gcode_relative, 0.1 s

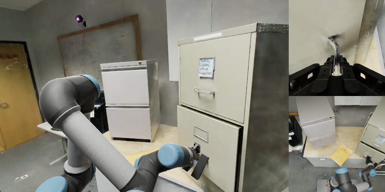R 457 -421 224, 84 -7 -54, -49 30 -82, 11. Camera -190 -596 690, 80 55 -23, 55 -83 -8

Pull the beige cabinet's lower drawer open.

G91 G1 X-4.8 Y2.9 Z0.0 A0.0 B0.0 C0.0 S0.0
